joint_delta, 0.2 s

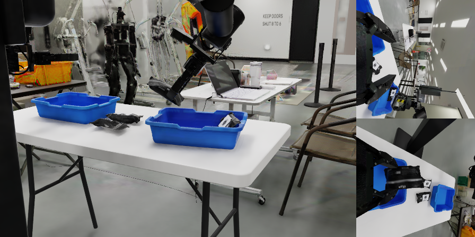R joints -38 -55 54 -79 -8 -11 67, 381 -228 151, -12 58 -80, 97 24 3, 67. L joints 27 27 -1 -108 24 -17 -25, 383 186 268, 85 -53 -2, -53 -85 6, 103. Camera -666 -821 382, 85 46 -25, 48 -88 0

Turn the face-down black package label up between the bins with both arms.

R524511490497455482490477 L474520489535523479436500
